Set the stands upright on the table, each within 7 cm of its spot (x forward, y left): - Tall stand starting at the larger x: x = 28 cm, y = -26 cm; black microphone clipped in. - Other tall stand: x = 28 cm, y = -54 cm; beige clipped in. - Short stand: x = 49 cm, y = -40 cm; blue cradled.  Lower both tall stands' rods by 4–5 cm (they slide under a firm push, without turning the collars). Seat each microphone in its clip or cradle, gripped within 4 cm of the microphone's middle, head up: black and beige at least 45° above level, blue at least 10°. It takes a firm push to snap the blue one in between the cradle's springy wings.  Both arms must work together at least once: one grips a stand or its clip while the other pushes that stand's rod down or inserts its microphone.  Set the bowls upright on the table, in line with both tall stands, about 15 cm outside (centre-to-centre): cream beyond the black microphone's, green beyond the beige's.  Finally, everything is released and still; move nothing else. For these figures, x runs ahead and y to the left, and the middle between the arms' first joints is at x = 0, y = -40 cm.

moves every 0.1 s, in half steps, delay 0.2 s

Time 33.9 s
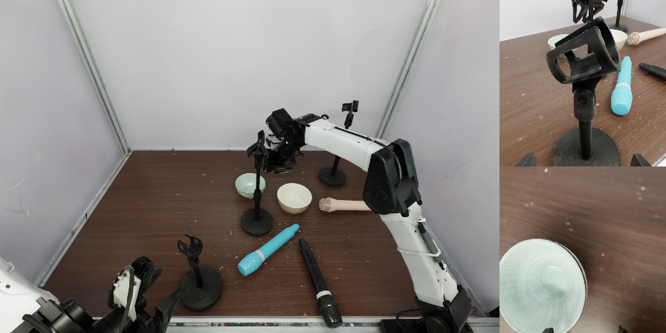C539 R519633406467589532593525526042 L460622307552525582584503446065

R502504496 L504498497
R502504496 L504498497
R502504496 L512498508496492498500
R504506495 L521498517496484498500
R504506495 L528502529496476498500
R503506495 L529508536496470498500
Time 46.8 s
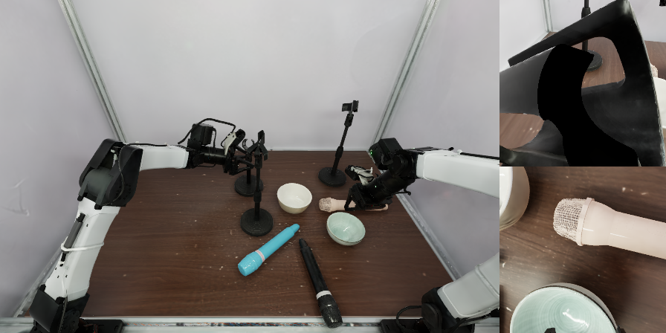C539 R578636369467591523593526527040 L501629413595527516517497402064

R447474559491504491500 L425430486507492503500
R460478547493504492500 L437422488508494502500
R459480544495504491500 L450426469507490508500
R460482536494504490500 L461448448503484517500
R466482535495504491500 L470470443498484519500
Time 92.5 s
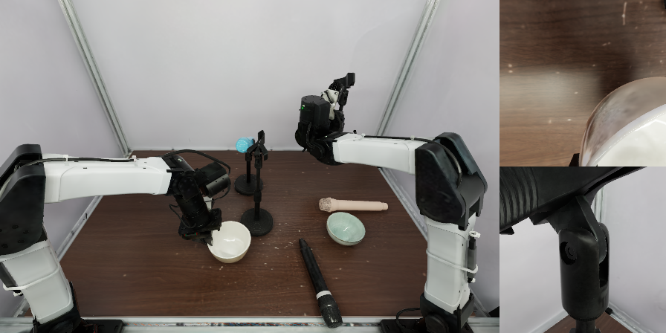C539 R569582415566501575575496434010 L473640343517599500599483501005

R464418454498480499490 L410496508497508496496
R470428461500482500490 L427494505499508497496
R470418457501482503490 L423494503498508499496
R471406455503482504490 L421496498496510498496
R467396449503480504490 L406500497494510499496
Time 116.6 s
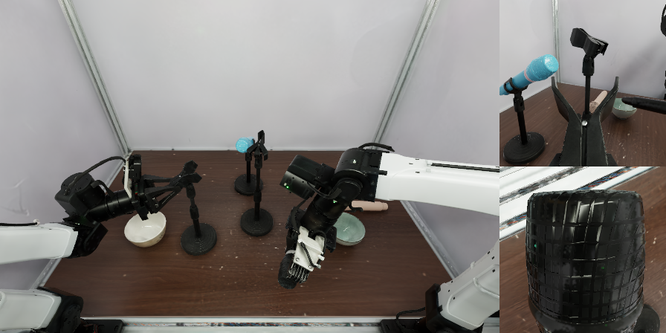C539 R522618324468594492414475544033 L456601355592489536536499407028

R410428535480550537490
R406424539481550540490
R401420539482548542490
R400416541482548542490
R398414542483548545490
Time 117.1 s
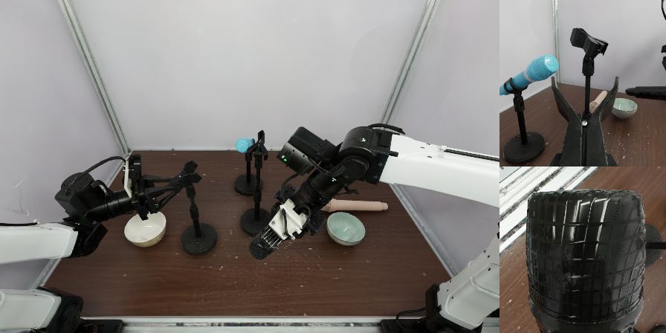C539 R511604328450587495436467569033 L456601355592489536536499407028

R397414544483548545490
R395414543485548546490
R395412547487548545490
R394412554489548546490
R396412563491548547490
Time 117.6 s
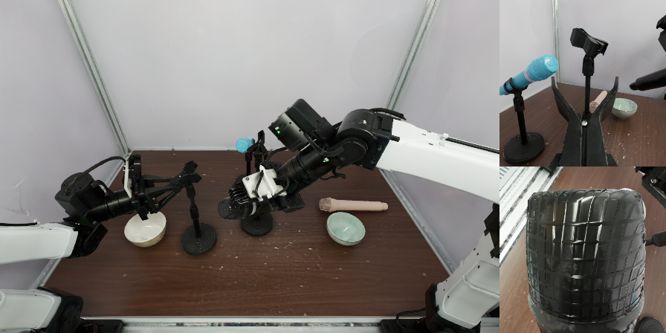C539 R498590334434575504465464587033 L456601355592489536536499407028

R400414570493550548490
R403422578496546545490
R407428582497544543490
R425442568501534536490
R430452573501530534490
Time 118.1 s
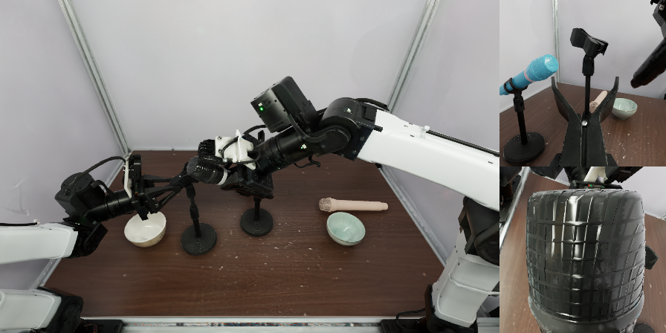C539 R486579341425564517492466594033 L456601355592489536536499407028

R436458573505528531490
R439458571508524530490
R444464571508522528490
R451470565508518524490
R454466562510516525490
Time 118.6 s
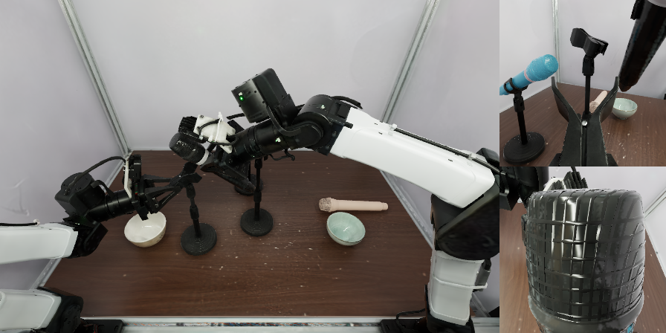C539 R476576350422556528510468594033 L456601355592489536536499407028

R460468561511514523490
R468472558509514522490
R470472557510512520490
R470472552510512520490
R470472552510512520490
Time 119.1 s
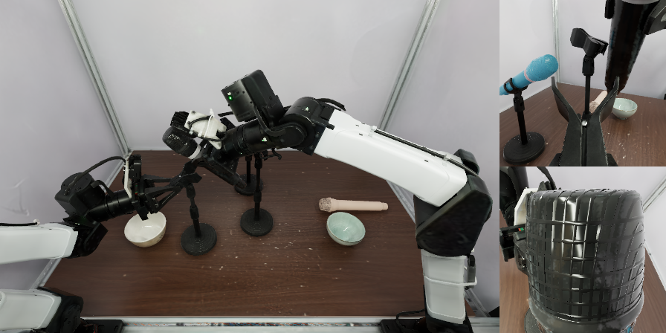C539 R472576355422553532515468593033 L456601355592489536536499407028

R471474551510512520490
R472474549510510520490
R477472544511510519490
R481470540509508518490
R483468536509508518490
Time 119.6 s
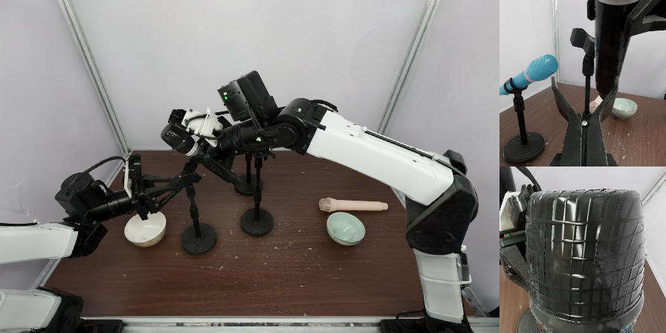C539 R470577358422552533518467593033 L456600355592489536536499407028

R484470534509506518490
R484474534510506516490
R483478532508506515490
R484478524507504512490
R488478512506502512490
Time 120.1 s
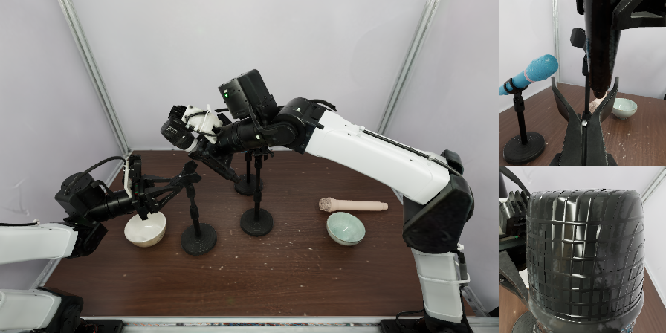C539 R469576361421549536521466592033 L456600355592489536536499407028

R492476503505500509490
R496478498503500508490
R499486497
R502492496
R504496497
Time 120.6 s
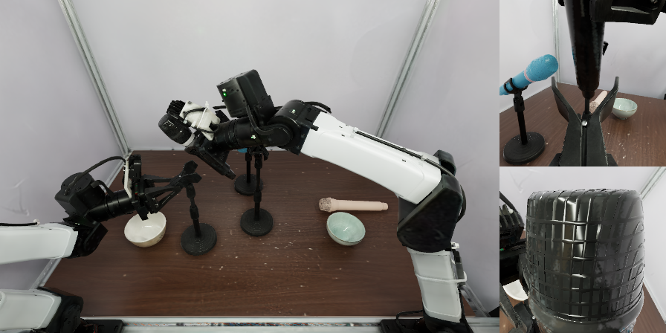C539 R467574363419545538524465591033 L456600355592489536536499407028

R504498495
R504498495
R504500495
R504498495
R504500495
R504500497
R504500497
R504500497
R502500496
R501504494501498503490
R497508492502498505490
R489512490503498508490
R478504490503496512490
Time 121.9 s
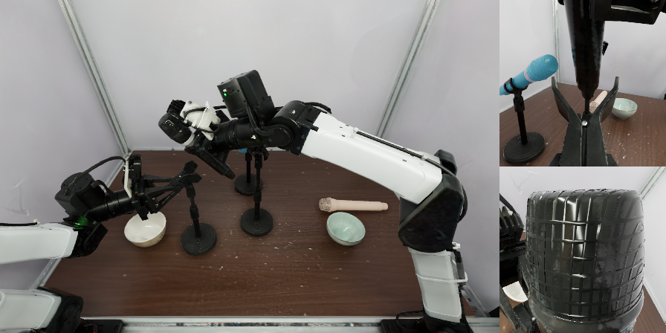C539 R468575363419545538524466591033 L456600355592489536536499407028

R467502491505498513490
R463502489504498511490
R467496486502498510490
R465504485501498507490
R465514490
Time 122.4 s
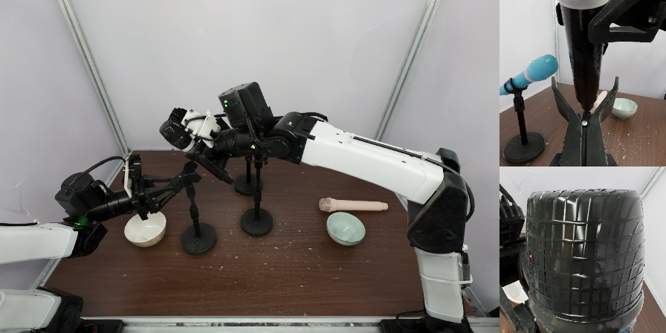C539 R466577362417541538525466591033 L456600355592489536537499407028

R464520492
R463526493
R461530494
R460534496
R459534498
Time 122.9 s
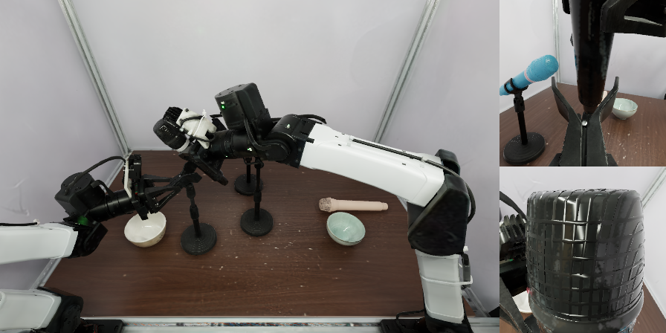C539 R464576360416539538525466591033 L456600355592489536537499407028

R463528498
R467520500
R471514500
R473514500
R473514500
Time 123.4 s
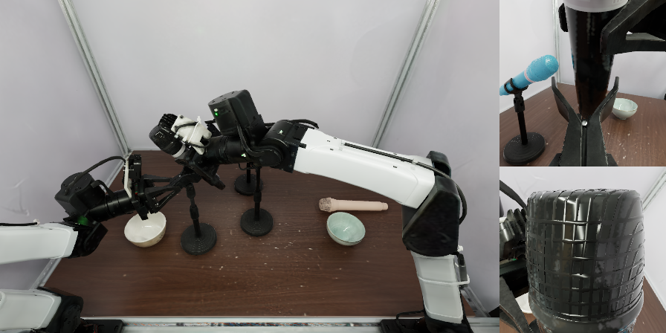C539 R462579359417541538525467591033 L456600355592489536537499407028

R473516500
R476518499
R487514500
R496504500
R502492501
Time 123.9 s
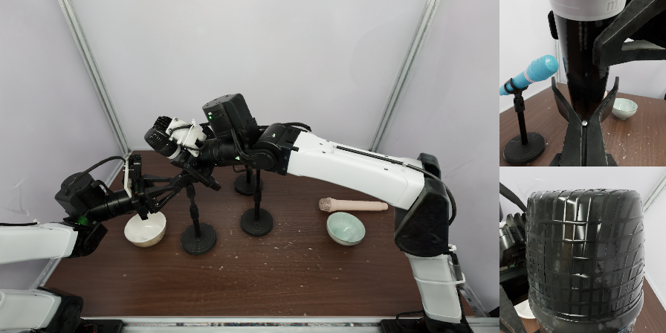C539 R459582359417541538525466591033 L456600355592489536537499407028

R502490501
R502492501
R502494501
R502494501
R502496501
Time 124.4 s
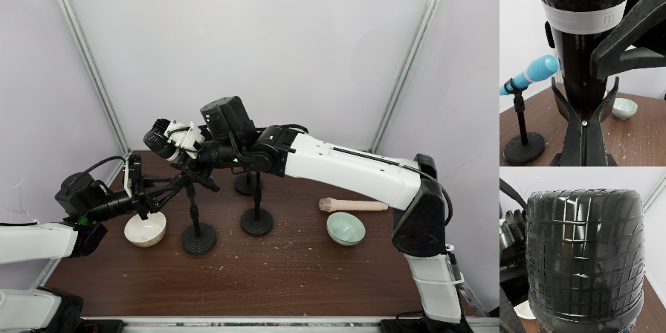C539 R458581359417540538525466591033 L456600355592489536537499407028

hold
hold
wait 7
L500500500500500500514
L502500501500500500508
L502500501500500500528
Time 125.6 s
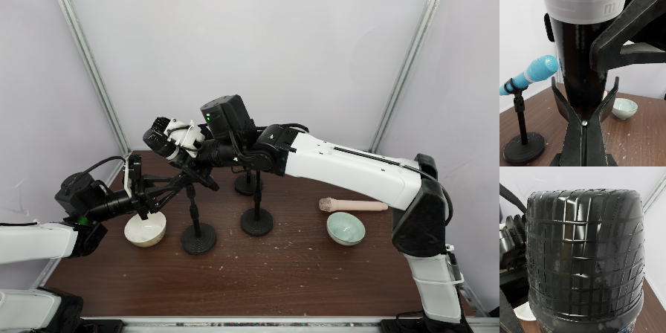C539 R458581359416540538525466591033 L456600355592489536537499407028

L504504502497500501516
L504512502495500502533
L503538499484502506522
L504550497479502507514
L504554497476502508500
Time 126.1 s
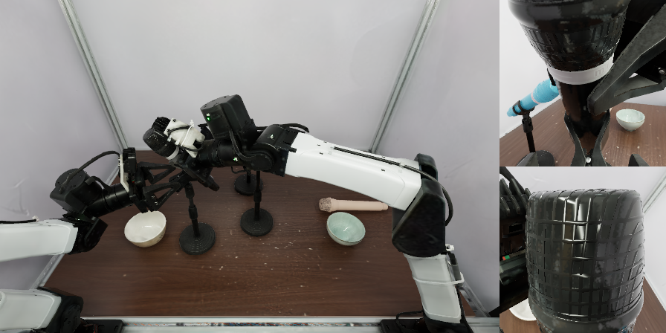C539 R458581359417540538525466591033 L455594356591482536538508408075

L504556500475502510500
L504556500476502508500
L504554497476502508500
L504548497479502507500
R501502498501500498537 L503540499481502507500
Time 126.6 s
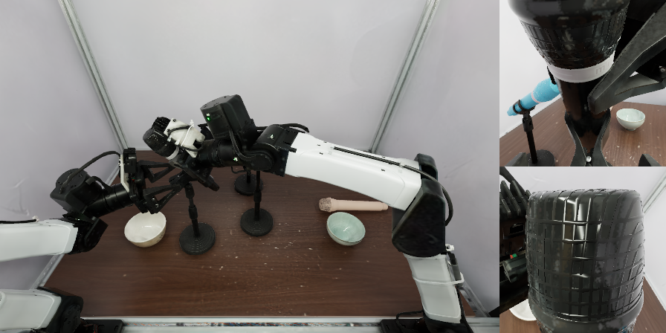C539 R458581359417540538525466591033 L456595356592483536538506408076

R501502498501500498537 L502524501488502503500
R501502498501500498535 L501512498493502501500
L501506498
hold
hold
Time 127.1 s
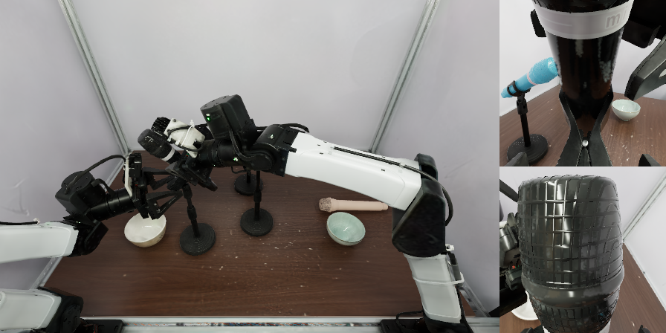C539 R458581359417540538525466591069 L456600355592488537538500407076

hold
L476500491
L450504480
L431504469503496499500
L425492462507490499500
R522488491 L447482457512486499500
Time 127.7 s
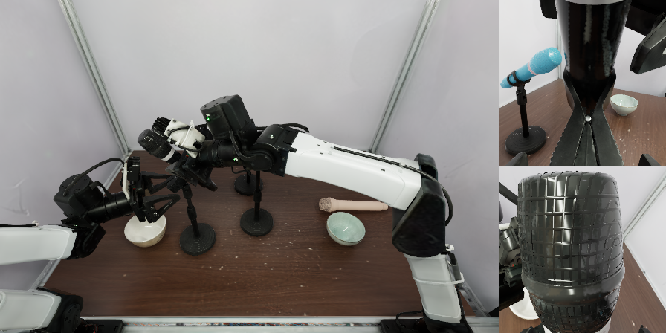C539 R458581359417540538525466591069 L450604355591491540540495408076

R543478479 L465486461507480499500
R569468471500498504500 L480500477500478500500
R587454466500496509500 L484510492493474501500
R580444472500494513500 L483516507491474500500
R577446484500490522500 L486520511490476502500
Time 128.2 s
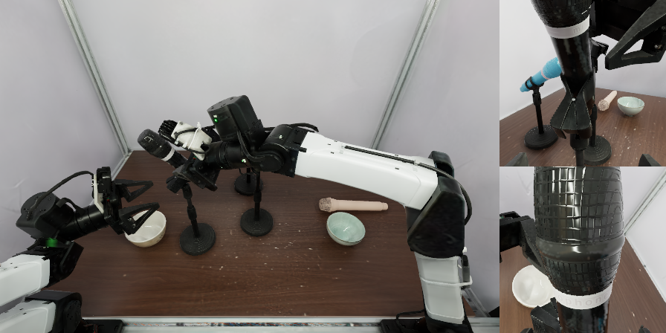C539 R467580356418543538524467591069 L443600346587486547548503412076

R577462497499486526500 L485518513491476500500
R585482508495486524500 L486514511493478501500
R560484509497488521500 L489508510497482501500
R555474502497484525500 L490508511499486502500
R558476499496482527500 L492508512499490502500
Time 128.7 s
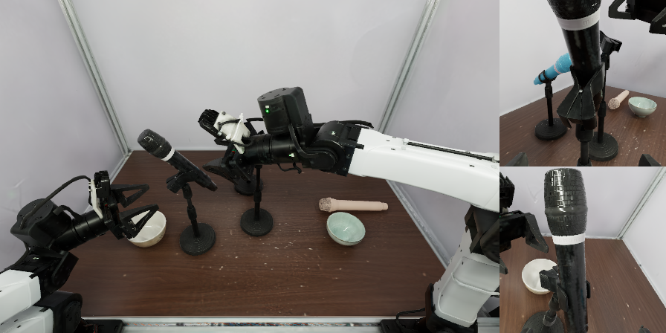C539 R484574355413536535524470592069 L442601345582487555556500417076

R577486501494480526500 L493506510499492502500
R564484506496486522500 L494502508499494502500
R562482501497484525500 L496500505
R561488498494480526500 L496498503
R577506501492478525500 L497494501
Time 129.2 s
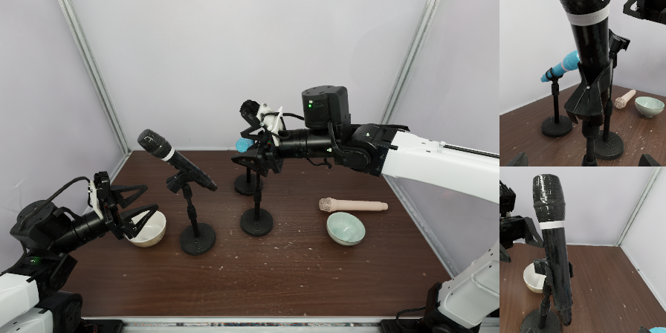C539 R497570358408525530523473594069 L442602347580489559559499419076

R564502506492484521500 L500494500
R559508502494482522496 L500494500
R555516500493478523500 L500494500
R568534506491476524500 L500494500
R556528509491482518500 L501492498
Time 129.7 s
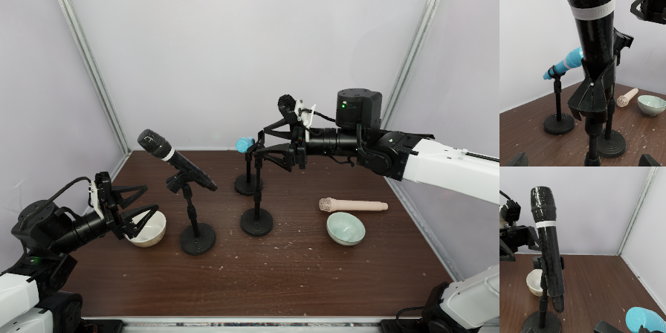C539 R510572360404515523519479596066 L441603347580490559560499420076

R543534507493478519500 L501492498
R534540503493474519500 L500494500
R539562512490474520500 L500494500
R534586525486476515500 L500494500
R522596528483474512500 L501494498
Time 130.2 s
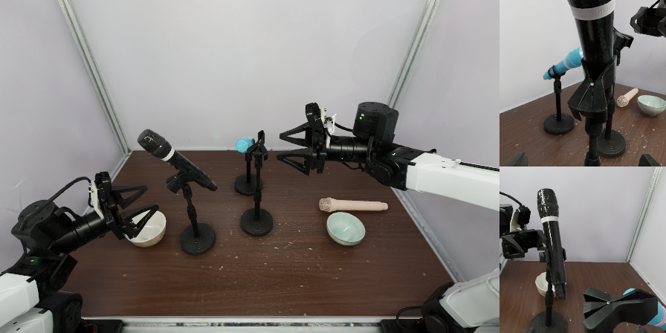C539 R521578365401505515515485598066 L441603347580490559560499420076

R511588519487474509500 L501494498
R510582516488474507500 L501494498
R510578511488476506500 L501494498
R510570507489480504500 L501496498
R509570504488482501500
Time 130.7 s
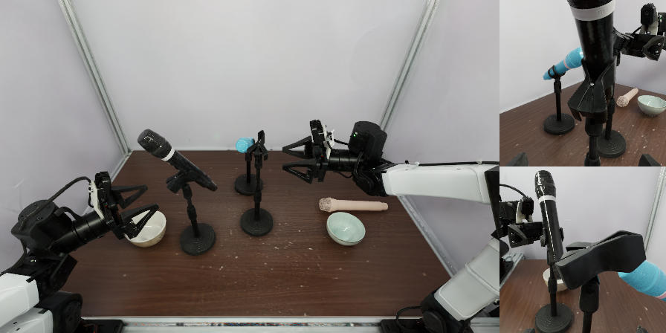C539 R523593372400500504504493600066 L441602347580489559560499420076

R510562503489486499500
R510560503490486497500
R509558504488490497500
R508546502490492497500
R508538502490494497500
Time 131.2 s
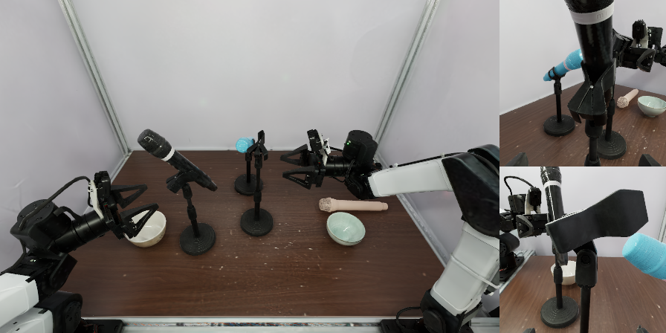C539 R523601374400500497497496600066 L441602347580489559560500420076

R510534503492494498500
R509538504490494497500
R510542507488494497500
R507542508488494497500
R508534506490494497500
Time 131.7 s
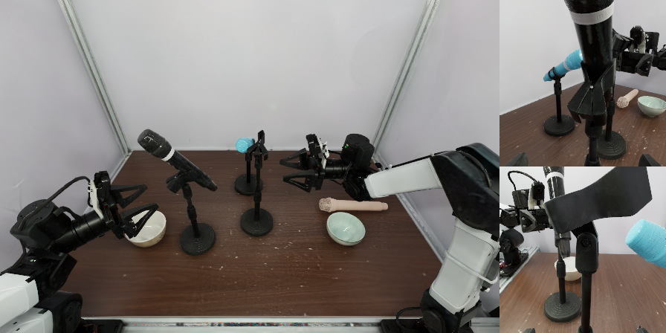C539 R524605375400500494494498600066 L441602347580489559560500420076

R506526505492496498500
R507522503494496499500
R507518503494498499500
R507520503494498499500
R507520503492498498500
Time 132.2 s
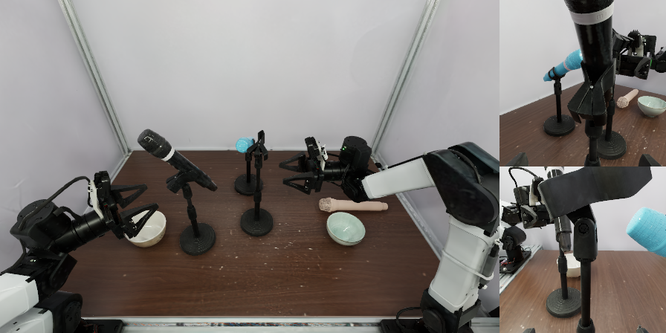C539 R524607375400500493493499600066 L441602347580489559560500420076

R507518503492498498500
R504512502494498499500
R503506499
hold
hold
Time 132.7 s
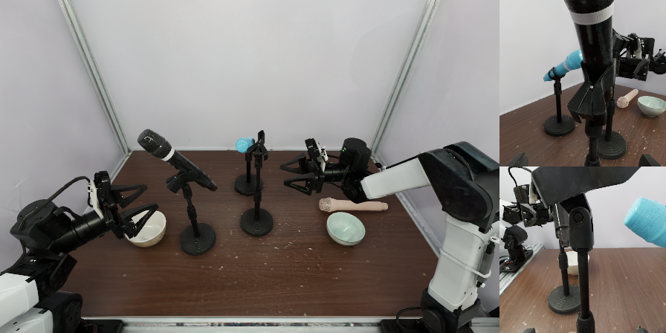C539 R525609376400500492492502600066 L441602347580489559560500420076

hold
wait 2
R490502502500494500500
R480504504500486500500
R471502506500476500500
R462498504500470500500
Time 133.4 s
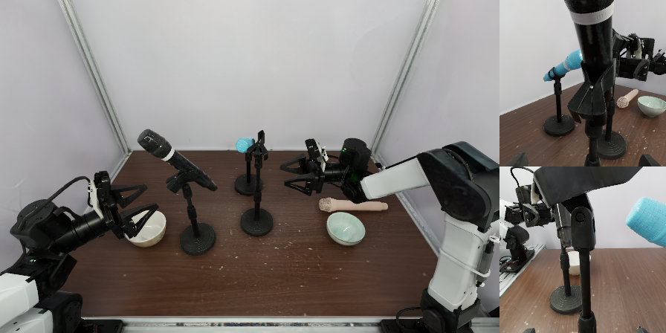C539 R524609376400500490490502600066 L441602347580489559560500420076

R461496499500466500500
R460498492500464500500
R452500484498468499500
R447502477496472498500
R442498472499482497500
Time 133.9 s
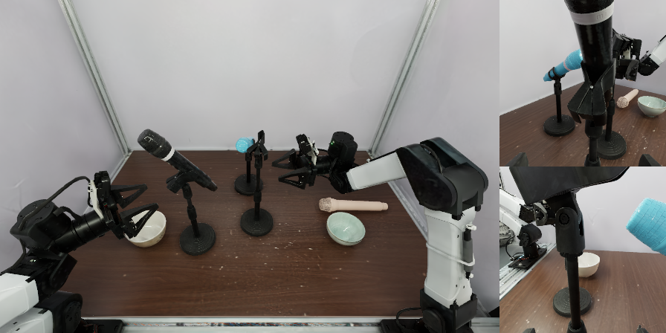C539 R519610380404499474474501596066 L441602347580489559560500420076

R439496471499488497500
R443498475496494498500
R449500482
R464500492498502499466
R476502499498504499466
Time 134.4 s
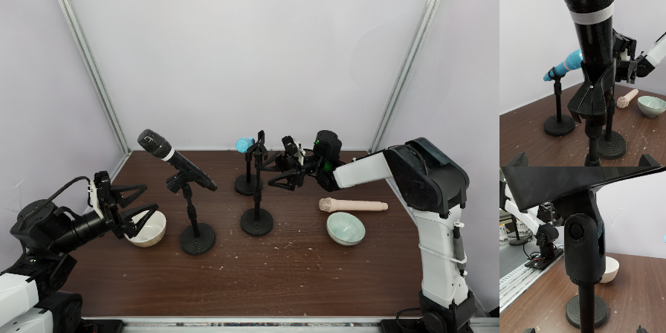C539 R510609375407500464464501593066 L441602347580489559560500420076

R483502503496504498479
R485502504
R486502502
R486502502
R487502500
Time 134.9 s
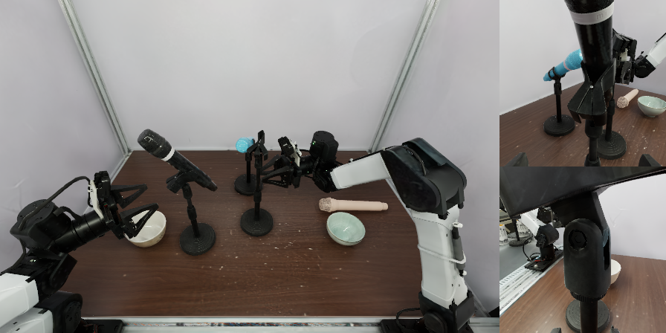C539 R508609375407499465464501593033 L441602347580489559560500420076

R489502499
R494502499500500500467
R499502502502500501467
R502500501502500501482
R502500501500500500490
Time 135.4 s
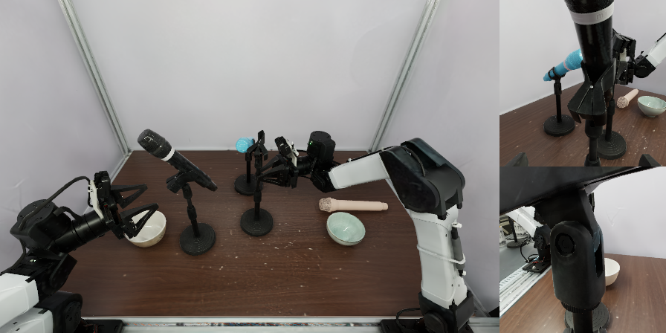C539 R506610375406500465465502594010 L441602347580489559560500420076

R502500501500500500490
R502500501500500500490
R503520499492500494490
R503542499483500490490
R504560497474500485490
R504578495465500481490
R505592494463500480490
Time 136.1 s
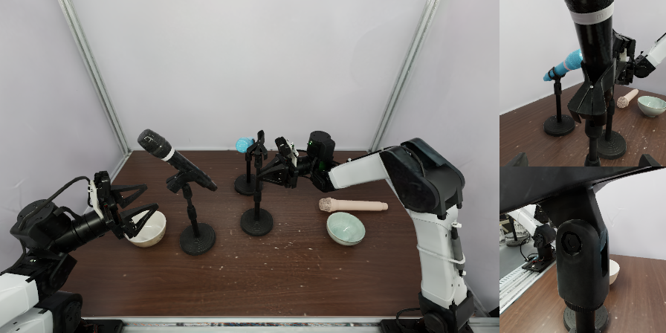C539 R506610375406500465465501594010 L441602347580489559560500420076

R505606494461500479490
R506620492458500477490
R507632490456502477490
R508642488453502473490
R509648486449502471490
R510652485448502470490
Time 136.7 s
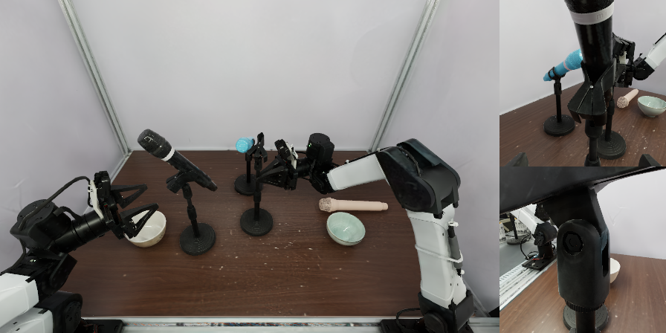C539 R506613375407500464464500593010 L441602347580489559560500420076

R510642483448502470490
R513646482446502470490
R514648480444504469490
R514640480443504470490
R516648476440504469490
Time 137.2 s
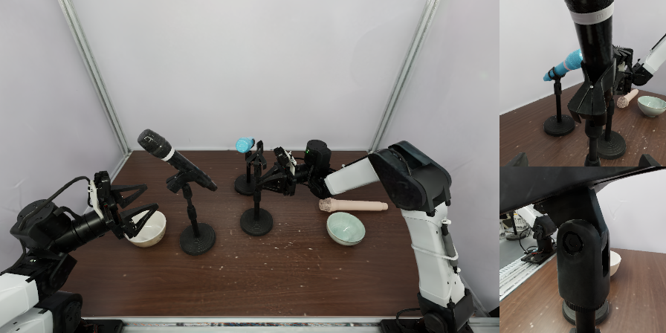C539 R506619375407500464464501593010 L441602347580489559560500420076

R515638478441502470490
R513634477440502469490
R512632479440502467490
R513634477440502467490
R513634477440502467490
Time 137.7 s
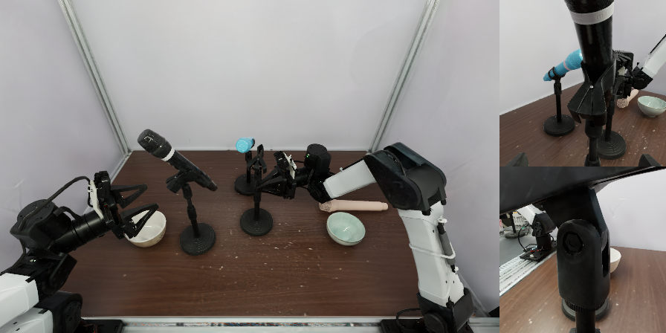C539 R506621375407500465465500593010 L441602347580489559560500420076

R515634478440502467490
R510598485454502476490
R506562492470502483490
R504528495484502492490
R503496499498502499490
R503482499
R503470499
R502452501
R503434499
R503420499
R504408495
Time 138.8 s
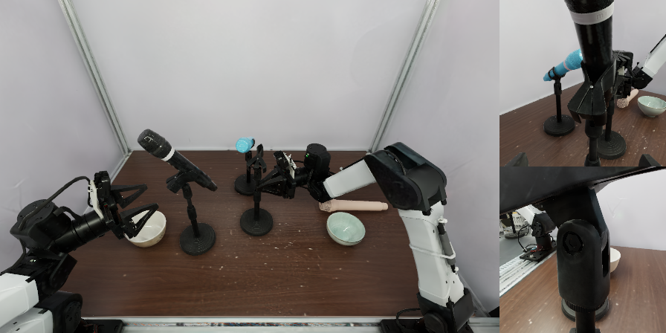C539 R506620376406500465465503594010 L441602347580489559560500420076

R505410494506498505490
R506414492512498508490
R506416492515498510490
R506414492517498510490
R506416492517498510490
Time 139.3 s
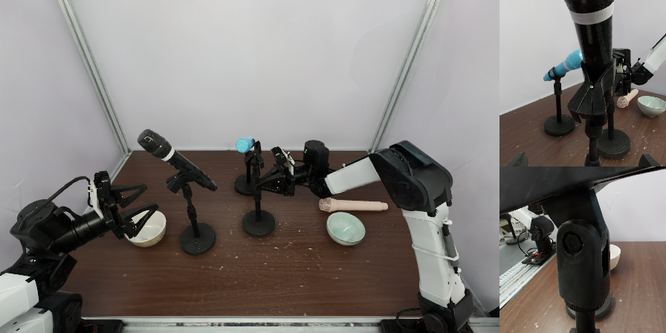C539 R506620376406502466467511594010 L441602347580489559560500420076

R506416492517496510490
R506418492519496511490
R503428493519498511490
R504450491514498509490
R503478493509498504490
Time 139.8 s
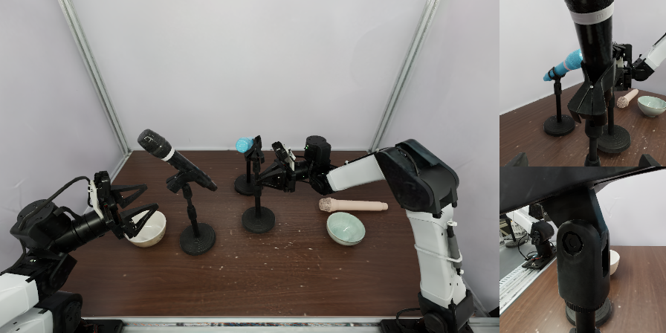C539 R506612376406501467467507594010 L441602347580489559560500420076

hold
R499512502
R499512502
R498512504
R498510504
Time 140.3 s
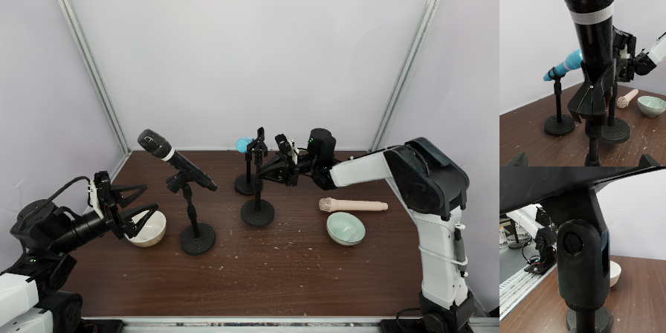C539 R506607375406500465465503594010 L441602347580489559560500420076

R498510504
R498510504
R498510504
R498510504
R498510504
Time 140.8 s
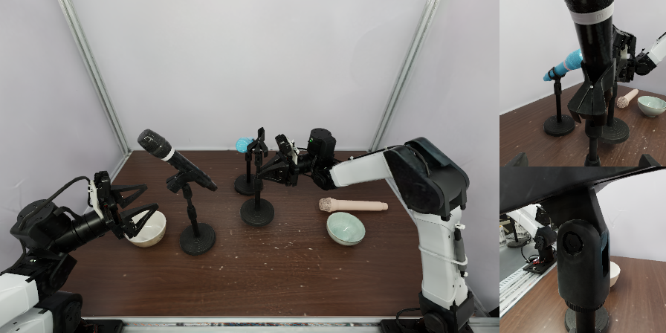C539 R506607375406500465465501594010 L441602347580489559560500420076

R500510504
R498510504
R499508502
R499508502
R499508502
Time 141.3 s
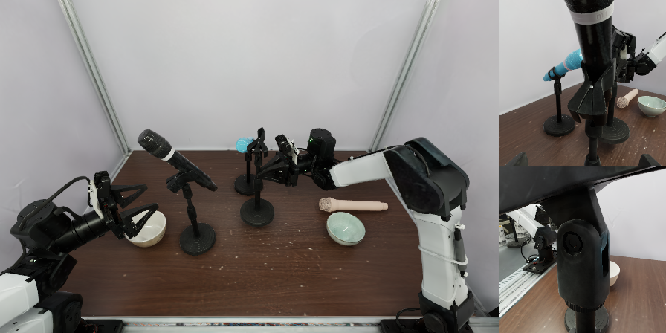C539 R506608375406500465465502594011 L441602347580489559560500420076

R499508502
R500508500
R500506500
hold
hold
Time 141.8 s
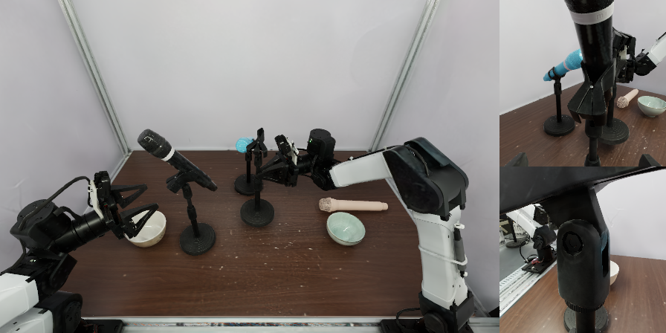C539 R506608375406500466466502594010 L441602347580489559560500420076

hold
R515500492500508500490 L506486487506506496500
R529500485500516500490 L513472473511512492500
R551500473500526500490 L523452453517520488500
R564476464507532503490 L532436438523528484500
R552446476518526509490 L526450450519524487500
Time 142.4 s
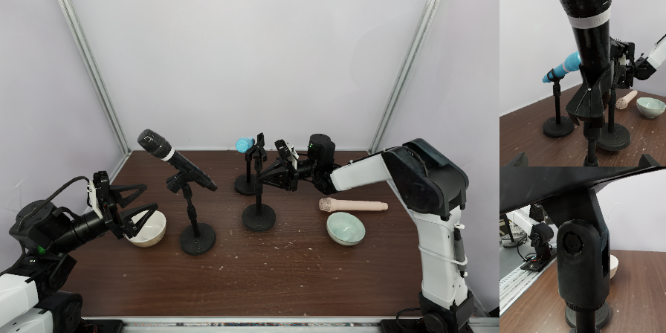C539 R508616373404502471471511595010 L442600345581486557557501418076

R553432481525528512490 L533454449519526485500
R554440479525530512490 L541456447519528485500
R551458478520526510490 L539464452516526485500
R553464477516526508490 L545470457516522485500
R548460483519528507490 L552478465515518483500
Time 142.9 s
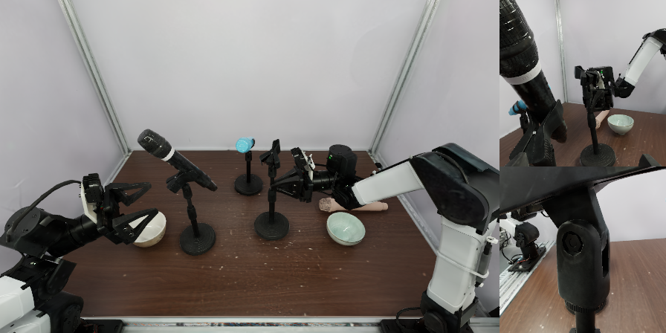C539 R519614367401503489490511599010 L450591333590474535539508408076

R547460485519528507490 L555484469514516485500
R547458485519526507490 L562492477511506487500
R544462488519526507490 L562490487512494488500
R544468488519526507490 L565490489511490487500
R542472487519526507490 L571492505508482493500
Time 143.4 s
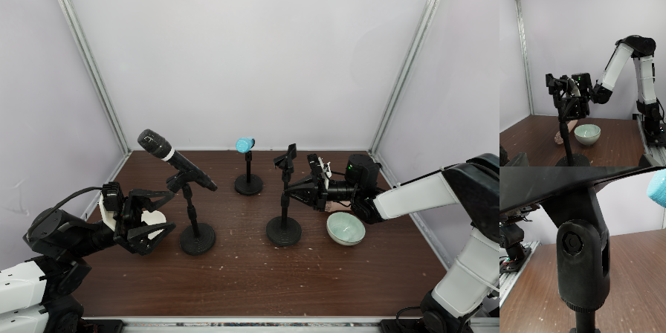C539 R526613364400505504504510599010 L462592327593471521524507403076

R538470490519524507490 L573488524504472495500
R535468492521522508490 L574478531504468497500
R529470496522520509490 L571462541504464495500
R523474498522516509490 L571468552500464500500
R519478498522514509490 L572474557496464503500
